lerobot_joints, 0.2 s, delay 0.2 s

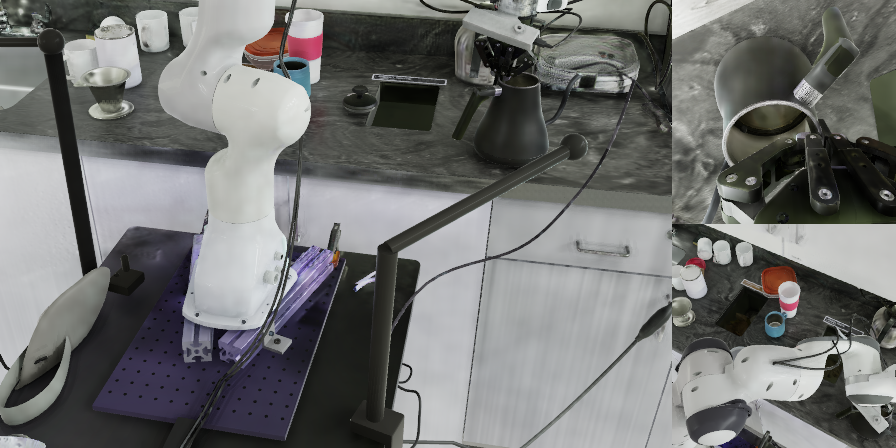R joints -17 11 -30 -117 19 128 -37, 439 -400 144, 15 8 -98, 36 92 13, 6. Camera -1092 -395 807, 81 17 -56, 21 -98 0
{"j1.pos": -17.0, "j2.pos": 10.8, "j3.pos": -29.6, "j4.pos": -116.5, "j5.pos": 19.1, "j6.pos": 127.8, "j7.pos": -37.2, "grip.pos": 6}

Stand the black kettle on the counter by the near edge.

{"j1.pos": -17.5, "j2.pos": 11.5, "j3.pos": -29.4, "j4.pos": -116.7, "j5.pos": 20.3, "j6.pos": 128.6, "j7.pos": -38.3, "grip.pos": 32}
